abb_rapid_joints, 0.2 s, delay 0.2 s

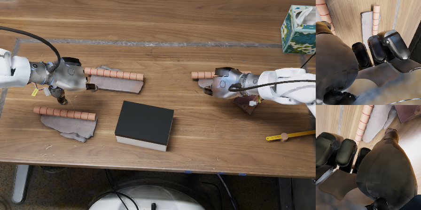R joints -21 -62 -36 -97 -90 55 -14, 563 -233 95, 49 -18 -85, -27 -96 4, 61, tips -27 -132 242, -25 -206 243, -3 -143 149, 20 -139 146, 38 -145 136. L joints -5 74 74 -103 45 -42 -8, 504 215 135, 14 9 -99, 54 -84 0, 74, tips -29 121 243, -30 208 243, -4 148 149, 15 150 144, 34 154 132. Camera -6 -53 1114, 44 2 -90, 5 -100 0
T_ROB_R: MoveAbsJ [-21.0,-62.4,-36.1,-97.2,-89.8,54.5,-14.1], vmax, fine, tool0;
T_ROB_R: g_MoveTo 61.5;
T_ROB_R: Set_thumb [-26.5,-131.8,242.5];
T_ROB_R: Set_index [-25.4,-206.1,243.1];
T_ROB_R: Set_middle [-3.0,-143.2,148.9];
T_ROB_R: Set_ring [20.3,-139.4,146.0];
T_ROB_R: Set_little [37.8,-145.5,136.5];
T_ROB_L: MoveAbsJ [-5.5,74.3,73.6,-103.2,44.5,-41.5,-8.3], vmax, fine, tool0;
T_ROB_L: g_MoveTo 74.3;
T_ROB_L: Set_thumb [-28.9,121.0,243.4];
T_ROB_L: Set_index [-29.6,208.0,243.5];
T_ROB_L: Set_middle [-4.4,148.3,149.5];
T_ROB_L: Set_ring [14.9,149.7,143.8];
T_ROB_L: Set_little [33.7,153.7,132.1];

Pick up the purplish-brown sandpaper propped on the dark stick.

T_ROB_R: MoveAbsJ [-23.9,-64.5,-34.9,-95.3,-89.9,50.2,-17.9], vmax, fine, tool0;
T_ROB_R: g_MoveTo 84.0;
T_ROB_R: Set_thumb [-30.0,-122.7,242.1];
T_ROB_R: Set_index [-27.9,-216.3,242.0];
T_ROB_L: g_MoveTo 77.1;
T_ROB_L: Set_thumb [-28.8,121.4,243.5];
T_ROB_L: Set_index [-29.4,207.5,243.5];
T_ROB_L: Set_middle [-4.3,148.2,149.5];
